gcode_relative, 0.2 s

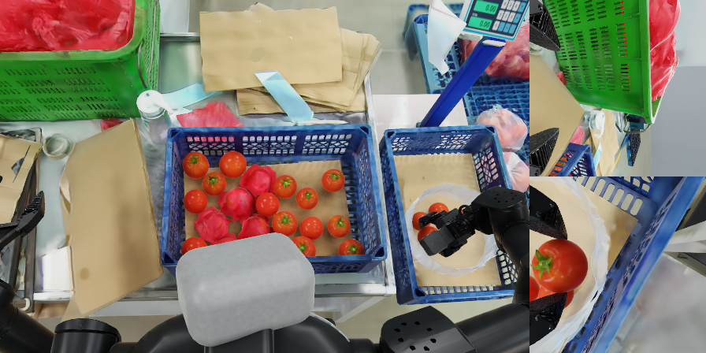R 347 -508 111, 6 11 -99, 86 50 11, 67. L 377 455 509, 90 -34 -26, -35 -94 1, 92. Camera 12 -26 1397, 38 -1 -92, -2 -100 1

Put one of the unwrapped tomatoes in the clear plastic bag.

T1 G91 G1 X0.4 Y-0.2 Z-10.6 A-0.1 B-0.1 C-0.1 S63.7
